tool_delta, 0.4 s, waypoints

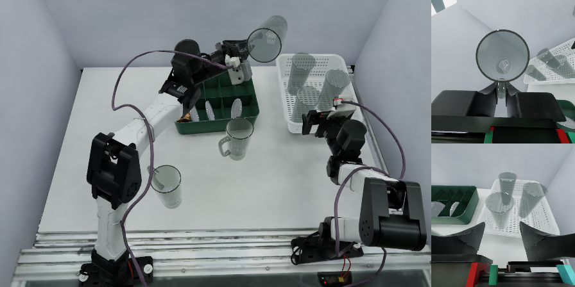R 331 767 601, -13 9 99, 99 -1 14, 87. L 94 537 652, 91 -18 38, 35 83 -43, 13. Camera 928, 0 84 54, 100 -1 0

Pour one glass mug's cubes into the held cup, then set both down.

R493501498501498501501 L501500500501499500487
